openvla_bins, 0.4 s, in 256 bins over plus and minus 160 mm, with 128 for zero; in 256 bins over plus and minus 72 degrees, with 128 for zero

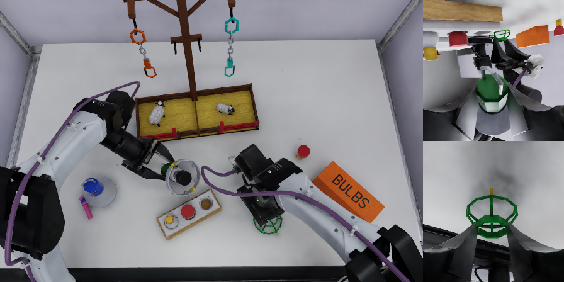R 143 188 837, -1 36 93, 85 -48 19, 41. L -99 75 801, 69 52 51, 49 -85 21, 36. Camera 899, -2 -37 -93

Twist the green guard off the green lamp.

127 128 130 128 128 128 0 128 128 128 128 128 128 0
